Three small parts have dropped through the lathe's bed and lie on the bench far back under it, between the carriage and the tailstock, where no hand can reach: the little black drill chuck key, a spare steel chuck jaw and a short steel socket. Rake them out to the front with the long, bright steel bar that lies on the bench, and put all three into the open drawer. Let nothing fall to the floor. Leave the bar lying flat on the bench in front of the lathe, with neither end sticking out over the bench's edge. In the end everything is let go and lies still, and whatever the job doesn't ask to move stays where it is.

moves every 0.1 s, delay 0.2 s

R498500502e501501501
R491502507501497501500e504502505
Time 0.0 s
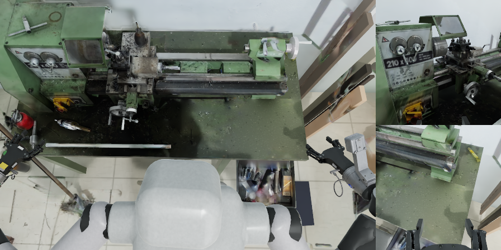C571 R610724311471558576594501535070e594717196 L369722314547525585588500452070e395700200

R481504514501492501500e509505511
R472505521501488501500e514507518
R464505525502485502500e518508524
R456505527502483501500e519508528
R450506528502481500500e522507532
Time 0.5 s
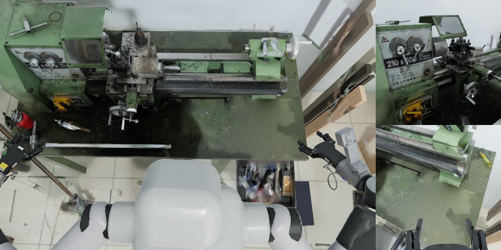C571 R600727318459557572588503548070e599718202 L369722314547525585588500452070e395700200

R445506526502478499500e524504537
R443507522501477497500e525501540
R443508518500476495500e525497542
R445511512500476493500e524493543
R451514506499477492500e523488541
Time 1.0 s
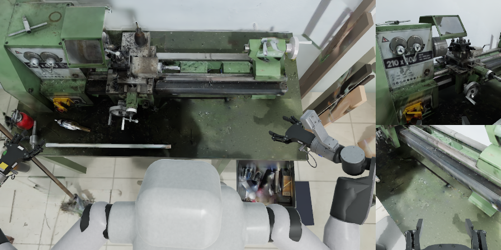C571 R574731329438558553564500576070e610719219 L369722314547525585588500452070e395700200

R457517500498477490500e522483540
R467520496498479487500e520479538
R477522493497481486500e518475534
R487524490496483486500e516473530
R498525489496485485500e514471525
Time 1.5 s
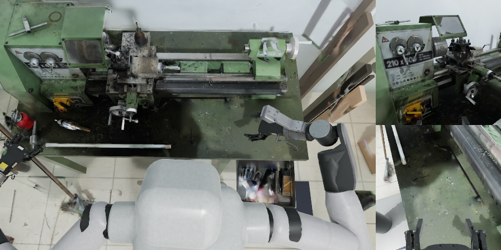C571 R554741329435572525531495595070e620711237 L369722314547525585588500452070e395700200

R506524489496487485500e511471520
R513521489496490486500e509472516
R517518490497492487500e507474511
R518516491497494489500e506477508
R517513492497496491500e504481505
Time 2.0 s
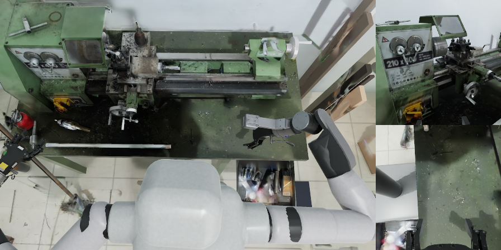C571 R557753323451587507509497600070e626699247 L369722314547525585588500452070e395700200

R514509495498497493500e503486503
R509504497499498496500e501492502
R504501499e501496500
hold
hold
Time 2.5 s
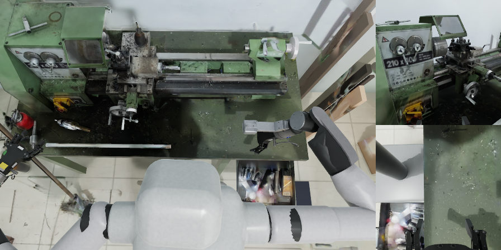C571 R562757320459591502504500600070e627693249 L369722314547525585588500452070e395700200

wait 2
R498502502500501501500e499503500
R490506505499504504500e497513502
R476512510499508507500e494526506
R461518514498510510500e489538511
R446521516497509512500e482546519
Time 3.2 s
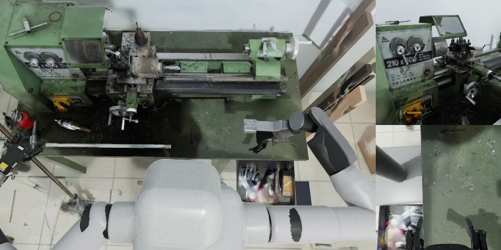C571 R558760322456590504511501599070e625698251 L369722314547525585588500452070e395700200

R431520517496507513500e475551528
R416517515496504512500e467550537
R404513510496501509500e459546545
R398508502497496505500e452538552
R397503495500492501500e447528555
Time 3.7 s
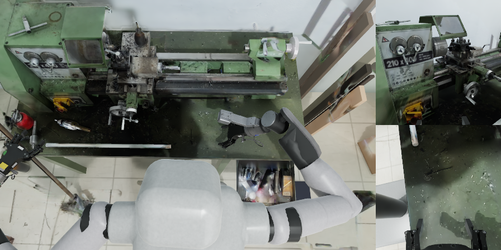C571 R524771330441581504523512597070e612718264 L369722314547525585588500452070e395700200

R404499488503490498500e445516555
R415496483505488495500e446506551
R430496481506487493500e449498546
R446496484508489492500e455494537
R463497488508492493500e466492527
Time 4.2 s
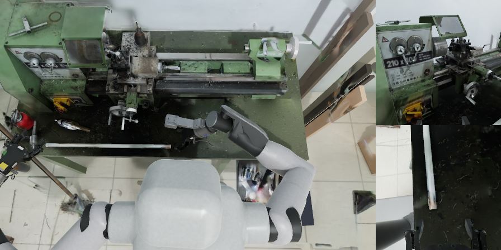C571 R481773324446584498508508599070e590728287 L369722314547525585588500452070e395700200

R478497492505494496500e479494516
R491498497502497499500e491497507
R497499500
hold
hold
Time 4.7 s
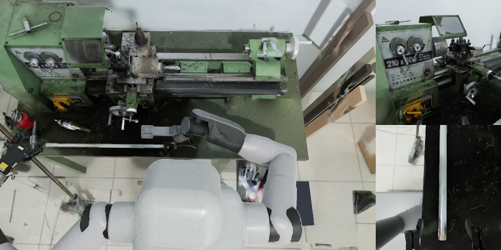C571 R471772321451587500500500600070e578726296 L369722314547525585588500452070e395700200

hold
R498505500500500498464
R497509500500500496464
R496510499500500496475
R496508500500500497493
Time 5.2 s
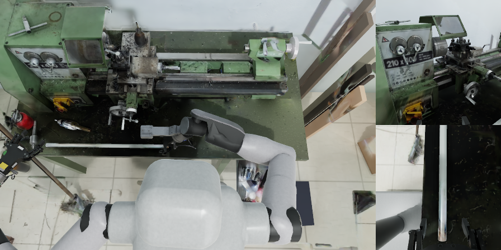C571 R471774321453589500501501600041e577726297 L369722314547525585588500452070e395700200

R497507500500499497500
R497507500
R497506500501500498500
R498506500501500498500
R498506499500500498500e495495505
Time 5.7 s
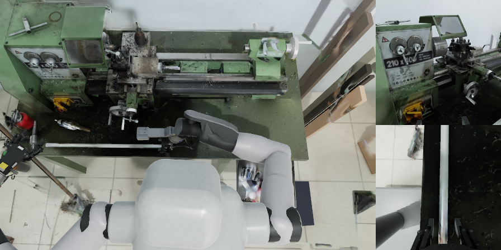C571 R469778321457591500500500600035e574725298 L369722314547525585588500452070e395700200

R499504499e497494505
R499502501501500498500
R499503501
R498503500500499499500
R498503501
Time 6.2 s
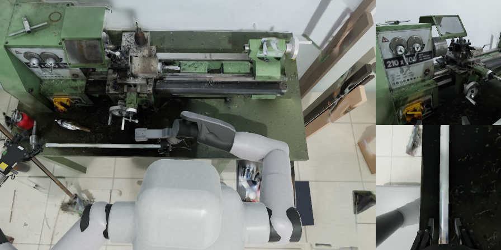C571 R469780320460592500500500600035e572724300 L369722314547525585588500452070e395700200

R498503500500500498500
R499503500
R499502501
R499503501
R499502500
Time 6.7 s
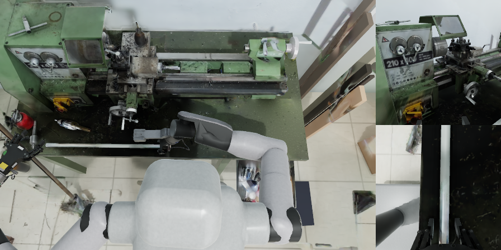C571 R468781321462592500500500600035e571724301 L369722314547525585588500452070e395700200

R499502499500500499494
R499503499500500499494
R499503499
R500502500500500500492e501495504
R500502500500500500492e501494505
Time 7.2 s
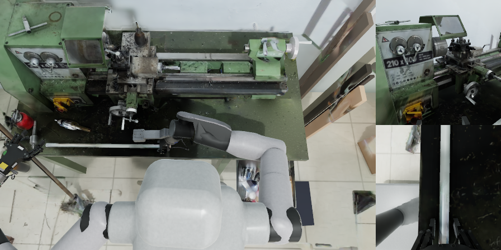C571 R468782321463593500500500600030e570724301 L369722314547525585588500452070e395700200

R502501502501500499474
R502501502501500499478
R501500501500500500485
R501500500500500500485
R501501500500500500485
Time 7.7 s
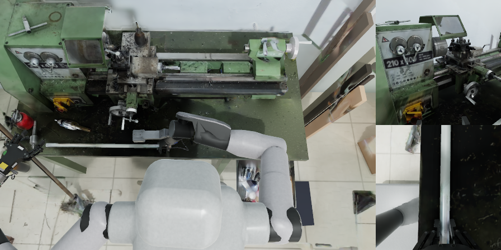C571 R468783320462593500500500600016e570722302 L369722314547525585588500452070e395700200

R501499500
R501497500
R500498500
R499498500
R499498500
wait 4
R505499500
R511499501
R515500502
R516500503
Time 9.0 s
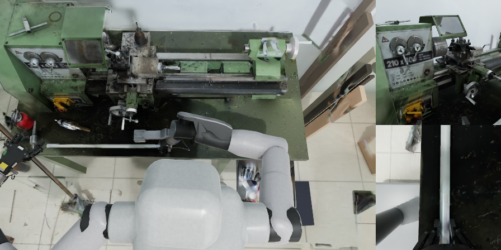C571 R470782320463593500500500600016e572721302 L369722314547525585588500452070e395700200

R516500502e515490502
R516500502e515489502
R516501504501499499490
R515501503
R515501501
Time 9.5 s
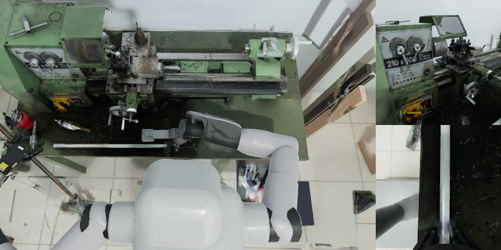C571 R477782321462593500500500600016e580718302 L369722314547525585588500452070e395700200

R516501501500500498490
R517502501
R517502502500499498490
R517502501500499497490e512486503
R517501502e511485503
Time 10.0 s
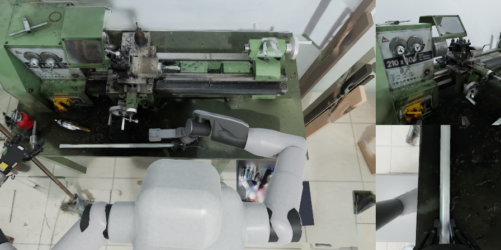C571 R484782321464593499499501600016e585715301 L369722314547525585588500452070e395700200

R517501503501500498490
R517502503501500498490
R517502501501500497490
R517502501
R517502501500500498490e510486501
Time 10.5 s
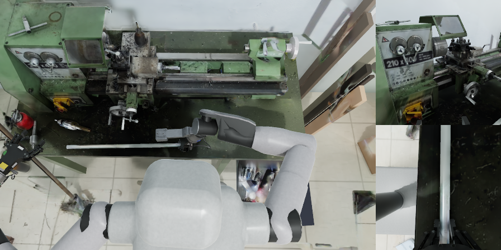C571 R492782322467594499498500600016e590710301 L369722314547525585588500452070e395700200

R518502502500500498490e510484502
R518501504501500497490
R518501503501501497490
R517501501500500497490
R517502501
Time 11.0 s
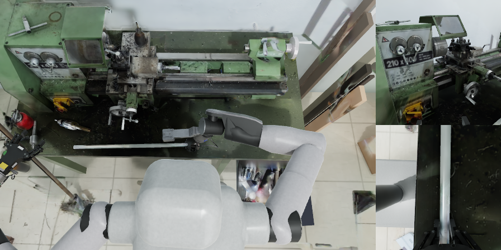C571 R499782322470595499498500600016e595705301 L369722314547525585588500452070e395700200

R517501501500500498490
R517501501500501498490e509486499
R517501501501501497490e508485500
R518501503501500497490
R518501502
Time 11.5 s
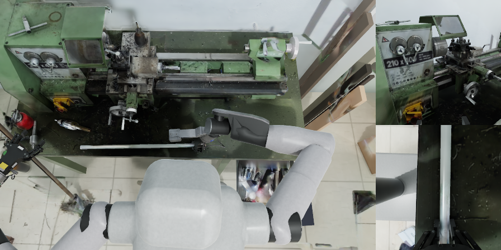C571 R507782322473596499498500600016e599700299 L369722314547525585588500452070e395700200

R518502502500501498490
R517502501500501497490
R517501501500501497490
R517501501
R518501501501501498490e508487497
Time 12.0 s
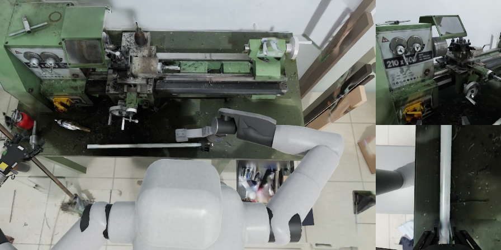C571 R514782322476597499498501600016e603696298 L369722314547525585588500452070e395700200

R517502500501501497490e507486498
R518501501501501497490
R518501501500501497490
R518501501
R517501501500501498490
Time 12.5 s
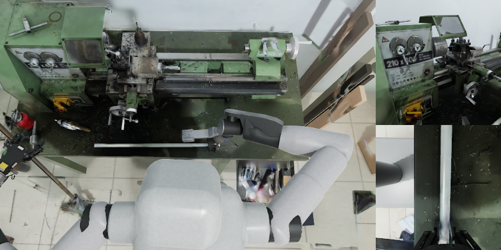C571 R522782322479598500500500600016e607692295 L369722314547525585588500452070e395700200

R517501500500502498490
R517501500500502498490
R517501499500502497490
R517501499500503497490e506490495
R517501499500503498490e506490494
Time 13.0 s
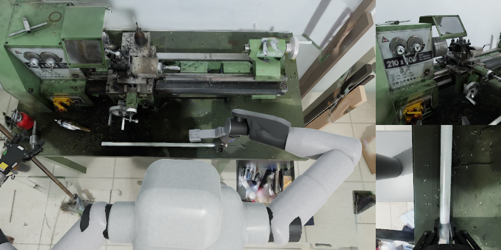C571 R529782321482598500502500600016e610689292 L369722314547525585588500452070e395700200

R518501501501502498490
R518501500500502498490
R517501498500503497490
R516501499500503497490
R515501498500503498490
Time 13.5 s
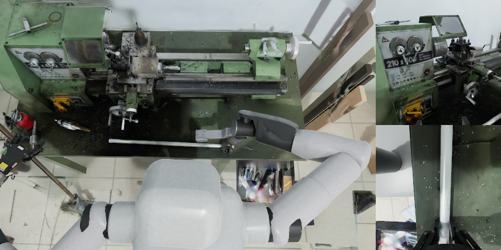C571 R537782320486599501506500600016e614686289 L369722314547525585588500452070e395700200

R516501497500503499490
R517501496500504499490
R517501496500504499490
R517501496500504499490e507492490
R517501496500504498490e506492491
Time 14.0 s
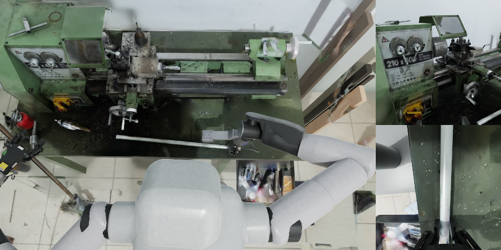C571 R544782319487599501511500599016e617685284 L369722314547525585588500452070e395700200

R517500498500504498490
R511501499
R511501496500503499490
R513501494500504500490
R515501493500505500490
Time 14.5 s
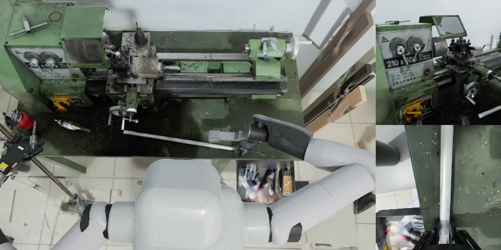C571 R550782317489599501517501599016e620683279 L369722314547525585588500452070e395700200

R515501493501505499490
R515501492500505499490
R515501491499506500490
R515502492500506500490
R514502491500505499490
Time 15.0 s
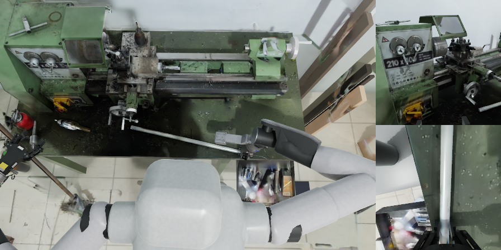C571 R556782314489599503525500597016e623682271 L369722314547525585588500452070e395700200

R514502489499505498490e504496489
R514502489499506498490e504496489
R515500492499506498490
R514500492499506498490
R514501491499506498490
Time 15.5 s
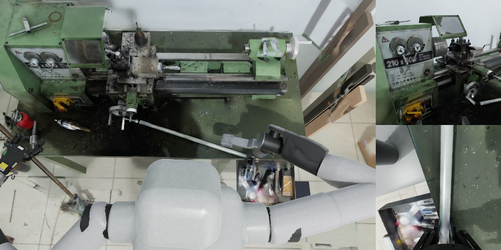C571 R562782309491600503534500594016e626681264 L369722314547525585588500452070e395700200

R512501491499505498490
R512501490499506498490
R512502489499506498490
R513502488499506498490
R513502487498506498490
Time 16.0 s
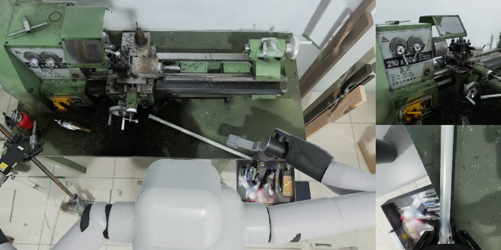C571 R568782305494600503543500590016e627681258 L369722314547525585588500452070e395700200

R513502487498507498490
R513502488499507497490
R510502490499505498490
R509502489498505499490
R511502488498506499490
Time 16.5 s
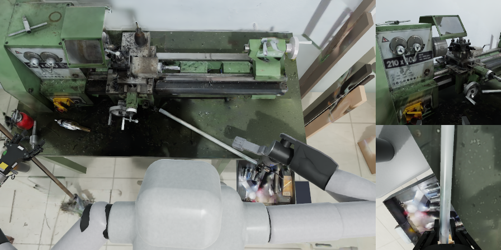C571 R573782301498600502552499586016e628681251 L369722314547525585588500452070e395700200

R513501487499507499490
R513501487499507499490
R512502487499507499490
R511502488499506498490
R510502487499507499490
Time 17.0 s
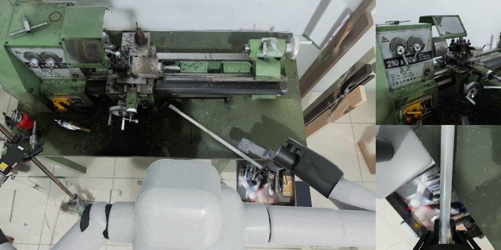C571 R578782296499600501561500579016e628681243 L369722314547525585588500452070e395700200

R511502487499508500490
R512501486499509500490
R511501486499509500490
R510501487499507500490
R511502488499508499490
